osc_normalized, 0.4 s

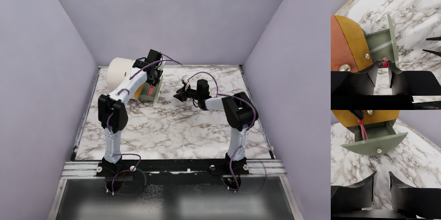R 448 -37 80, 47 85 -23, 87 -49 -2, 35. L 471 112 166, 57 -10 -82, -41 -89 -18, 30. Camera -113 44 852, 49 -1 -87, -1 -100 0

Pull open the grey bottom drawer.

[0.000, 0.000, 0.000, 0.000, 0.000, 0.000, 0.22, 0.215, -0.036, -0.136, 0.127, -0.030, -0.002, 0.66]
